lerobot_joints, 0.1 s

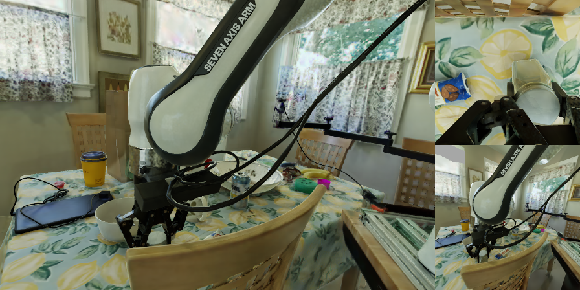R joints 24 36 -16 -115 16 148 40, 590 75 76, -2 -1 -100, 68 73 -3, 44. Camera 424 453 384, 15 -97 -21, -98 -17 7
{"j1.pos": 24.2, "j2.pos": 35.9, "j3.pos": -16.5, "j4.pos": -114.8, "j5.pos": 16.0, "j6.pos": 148.0, "j7.pos": 39.6, "grip.pos": 50}

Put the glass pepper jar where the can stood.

{"j1.pos": 23.4, "j2.pos": 36.1, "j3.pos": -15.8, "j4.pos": -114.2, "j5.pos": 17.4, "j6.pos": 148.6, "j7.pos": 39.5, "grip.pos": 5}
